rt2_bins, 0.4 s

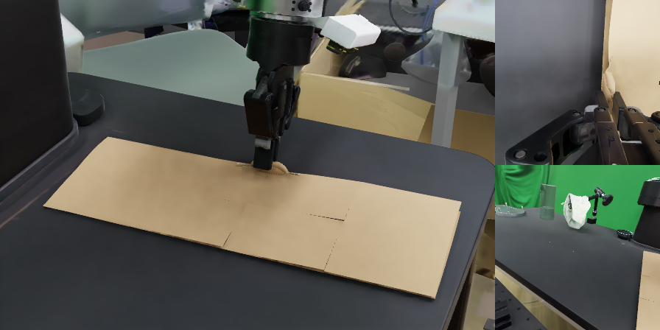R 495 -436 34, -4 30 -95, -11 95 30, 7. Camera 113 302 510, 42 -76 -51, -88 -48 0

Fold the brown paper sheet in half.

0 128 128 134 128 128 128 144
